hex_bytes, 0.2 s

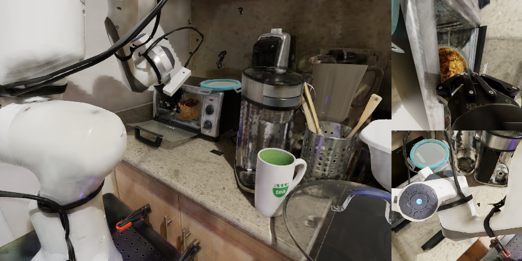R -84 303 944, 34 87 37, -55 50 -67, 6. Camera 410, -1 39 92, 100 1 0

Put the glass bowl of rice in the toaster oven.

7F87FF7FF800800800FFF
